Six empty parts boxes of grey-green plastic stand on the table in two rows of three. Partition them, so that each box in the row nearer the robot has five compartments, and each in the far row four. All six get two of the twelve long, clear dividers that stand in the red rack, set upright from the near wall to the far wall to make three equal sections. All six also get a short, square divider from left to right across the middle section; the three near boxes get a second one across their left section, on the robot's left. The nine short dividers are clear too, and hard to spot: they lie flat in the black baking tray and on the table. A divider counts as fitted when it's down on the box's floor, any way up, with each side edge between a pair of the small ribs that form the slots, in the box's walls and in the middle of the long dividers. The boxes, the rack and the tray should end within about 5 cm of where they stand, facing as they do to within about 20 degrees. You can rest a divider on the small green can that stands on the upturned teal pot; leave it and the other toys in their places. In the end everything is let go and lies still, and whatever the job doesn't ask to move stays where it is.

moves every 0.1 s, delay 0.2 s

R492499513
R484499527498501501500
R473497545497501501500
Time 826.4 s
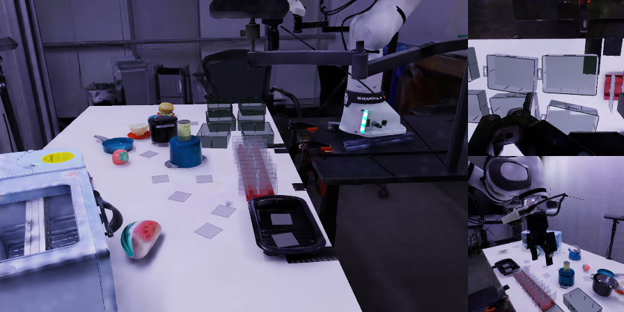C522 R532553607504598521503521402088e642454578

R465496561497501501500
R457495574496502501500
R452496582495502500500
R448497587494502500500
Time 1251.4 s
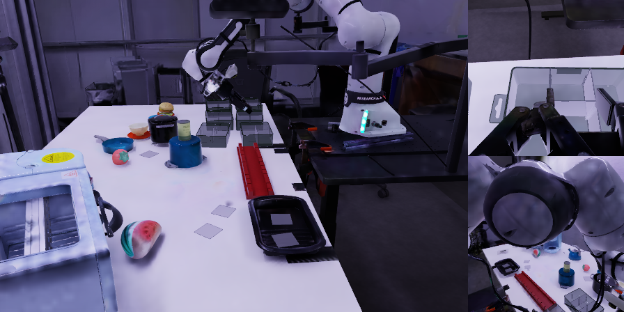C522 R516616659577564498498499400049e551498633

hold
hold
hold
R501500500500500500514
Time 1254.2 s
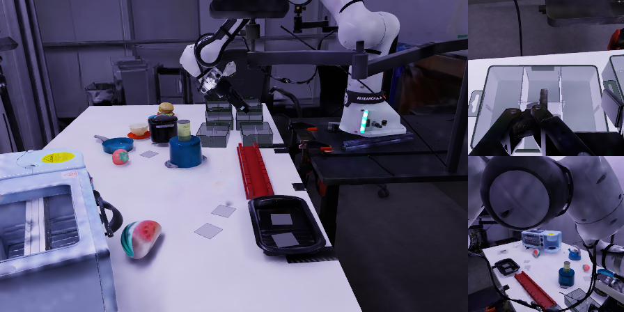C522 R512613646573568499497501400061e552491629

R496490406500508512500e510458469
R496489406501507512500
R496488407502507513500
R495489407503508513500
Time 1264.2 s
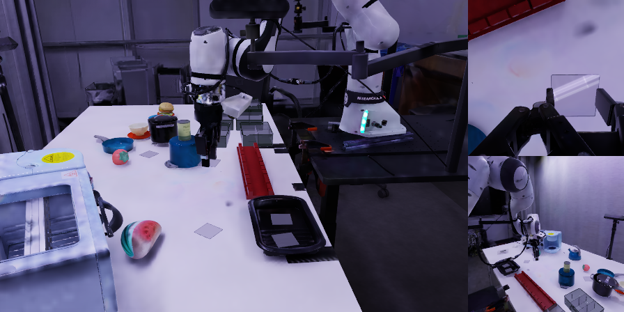C522 R479607502498600501473500404049e548473568

R472471574500481500490
R472471572500481501490
R472472570500482501490
R474474565500484500490
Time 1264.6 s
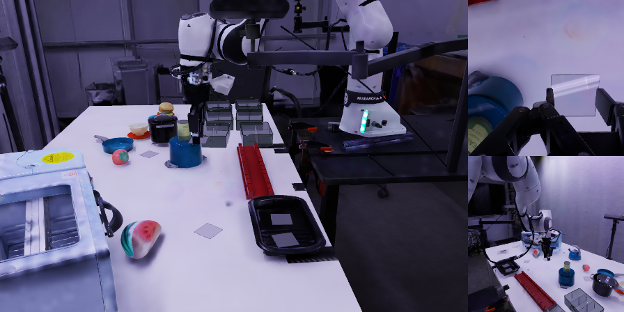C522 R469599526498600501490500401049e552468579

R475476560500486500490
R476480551500488500490
R475482545500489500490
R478494532500491500490
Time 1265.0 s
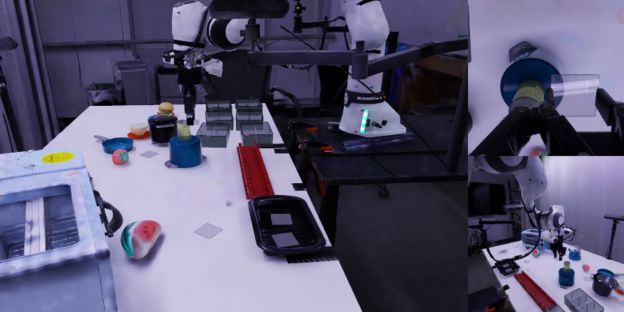C522 R463593548498600501504501400049e556465587

R481506523499493500490
R485515511499495500490
R486521504499497501490
R486518500
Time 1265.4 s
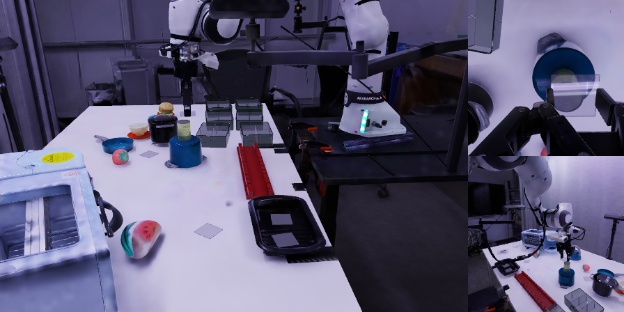C522 R460591559499600501511502401049e557464590

R484513500499497502490
R482508500500497503490
R481505501500498503490
R481504501500498504490
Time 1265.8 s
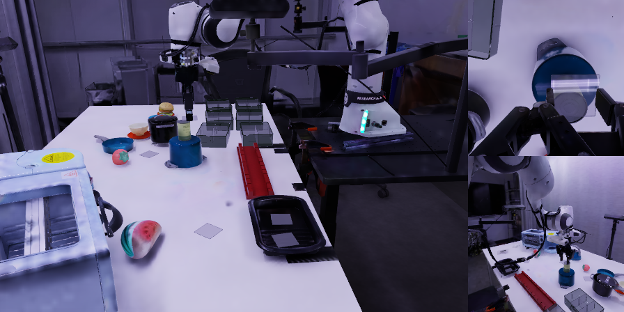C522 R461594560501600500512500401049e555466591

R481505501500498503490
R484505501500498503490
R489505499
R493504498
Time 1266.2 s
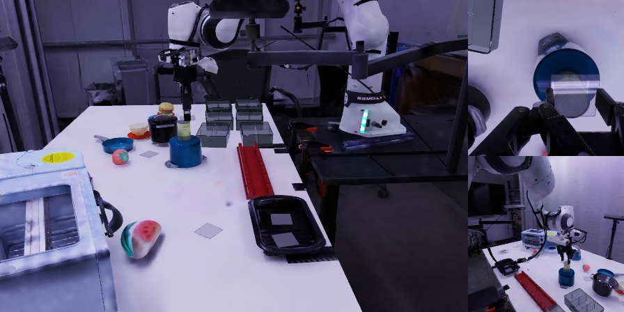C522 R458595560499600500513500401049e554467592

R497501498
hold
R501498501
R502498502
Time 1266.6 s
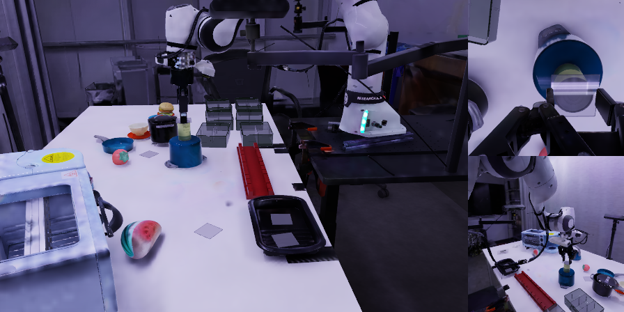C522 R456596560498600500514500401049e552468592

R503498502
R503498502
R503498501
R503498501
R503498501
R503498501
R503498501
R503498501
R503498501
R503499501
R502500501
hold
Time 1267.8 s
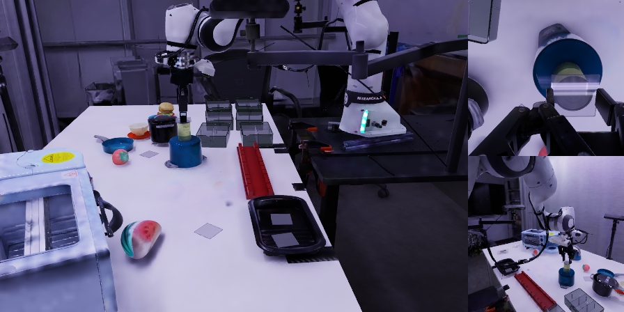C522 R456596560498600500514501401049e552468592

hold
R500502500
R499503500
R499503500500500500521
R499502500500500500521
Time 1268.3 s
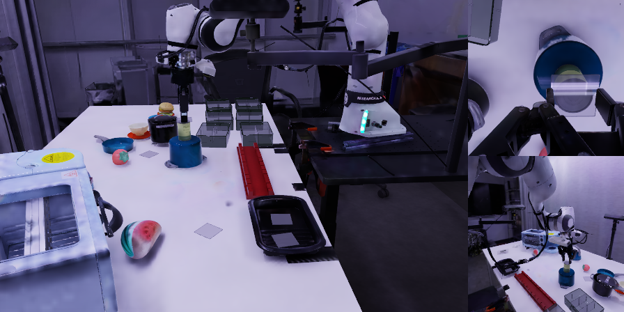C522 R456596560498600501514501401049e553468592

R499502499500500500521
R499502499500500500513
R499502499500500500505
R498502499
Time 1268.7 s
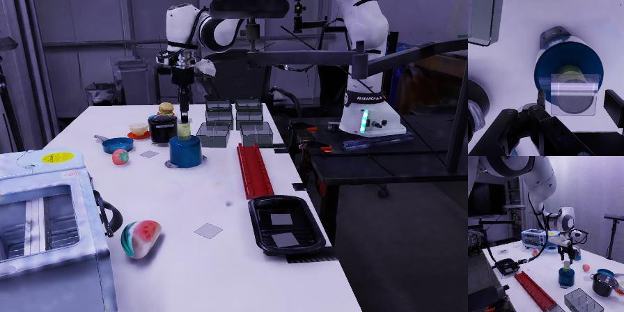C522 R457596560498600501514501401068e553468592

R498502499
R498502499
R498502499
R498502499
R498502499
R498502499
R501502499498501507500
R502503499497501515500
R508503501497501521500
R515500504497501523500
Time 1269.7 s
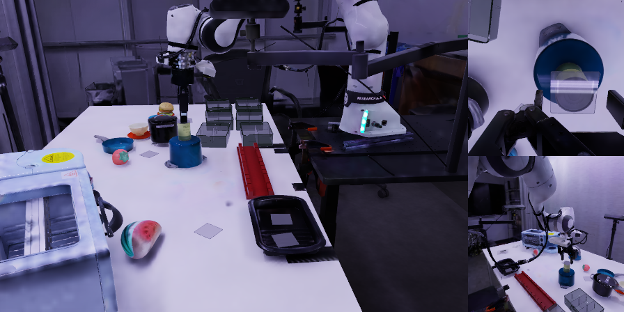C522 R455597560494600500515500401071e553468592

R520496506497501523500
R521492506497501524500
R519492505498502520500
R518489502498502516500
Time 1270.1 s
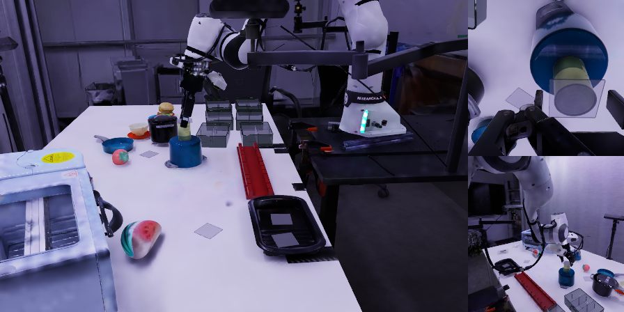C522 R455600560470595495515500401071e555466590

R515488499497502517500
R512488497496502520500
R510489497495502525500e503520400
R506490498496501522500e502520417
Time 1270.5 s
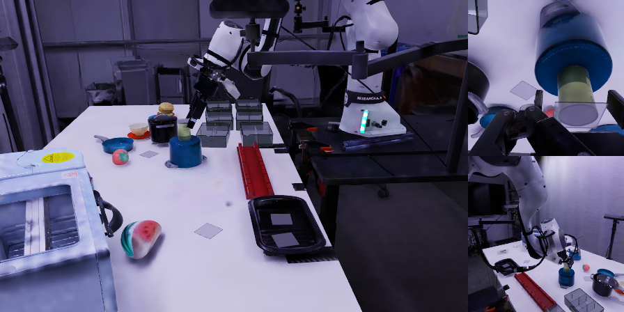C522 R460601561455589494515501401071e556465578

R501491505500501519500e501518436
R499494511503501513500
R499497511503500506500
R497497512502500503500
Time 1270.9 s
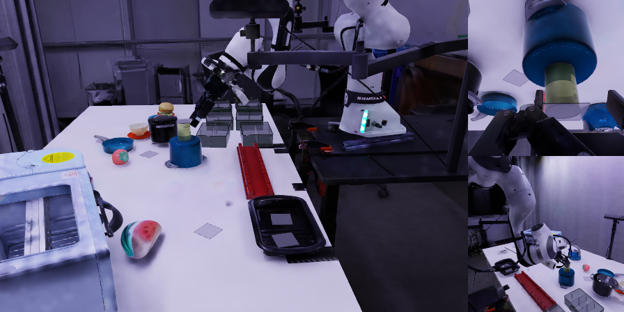C522 R462599558441580489514497401071e557468559

R497496512502501502500
R498497509
R500499505
R501500502
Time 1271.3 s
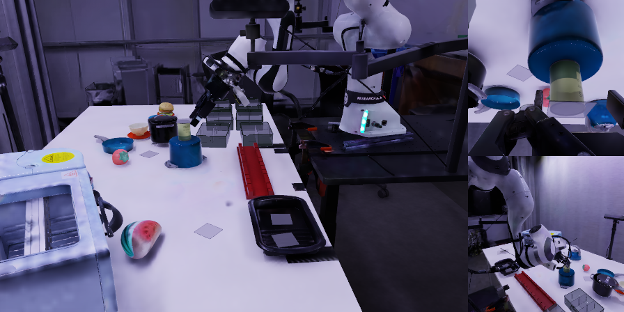C522 R462598560438578491514499401071e557469556

hold
hold
R501500498
R501500498
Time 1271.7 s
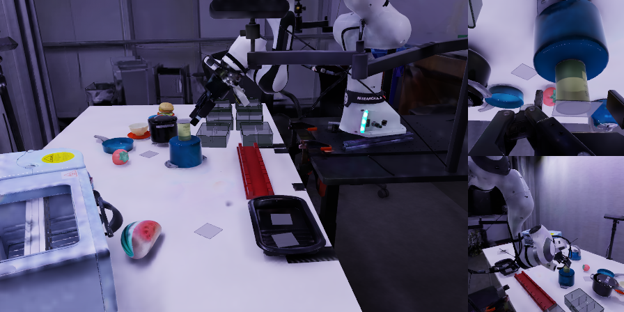C522 R462598561438578492513500401071e557469556

R501500498
R500500497
R500500498
R500500498
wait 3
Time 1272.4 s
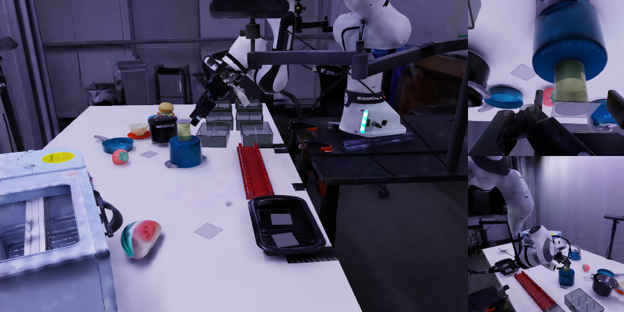C522 R462598561438578491513500401071e557469556

R500499500500500500465
R500499500500500500465
R500499500500500500467
R500499500500500500477
R500499500500500500486
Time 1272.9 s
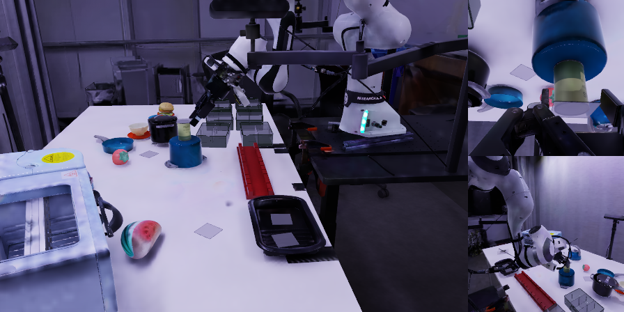C522 R462598561438578491513500401054e557469556

R500499500500500500486
R500499500500500500486
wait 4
R500494500
R500487501
R503478504501500497490
R507471509501500493490
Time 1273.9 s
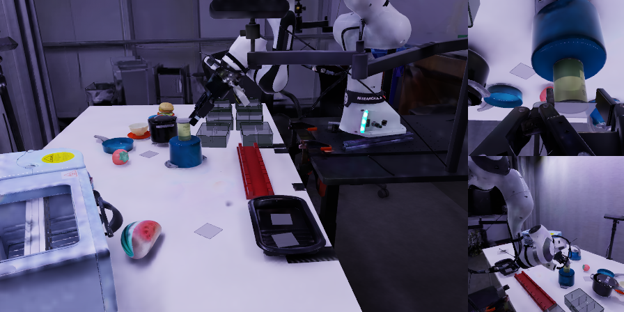C522 R462597560437577491514500401049e557468557

R517473523502500487490e533460567
R524475538501501484490
R522483541501503486490
R517489540502503489490e525481576
